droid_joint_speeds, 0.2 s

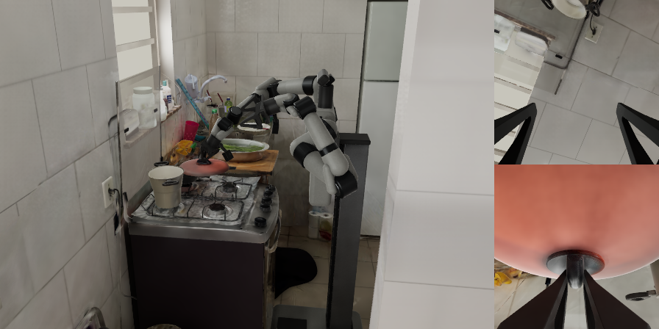R joints -77 33 -77 -102 -44 -2 -71, 504 -35 177, 48 -15 -87, 31 95 1, 16. L joints 38 65 126 -141 15 -48 -72, 285 256 452, 93 -5 -37, -10 92 -38, 89. Camera 71 1790 832, 12 -93 -34, -99 -13 0

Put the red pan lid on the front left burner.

[0.01, -0.17, -0.16, -0.20, -0.09, 0.19, -0.06, 1.00, 0.00, 0.00, 0.00, 0.00, 0.00, 0.00, 0.00, 0.00]
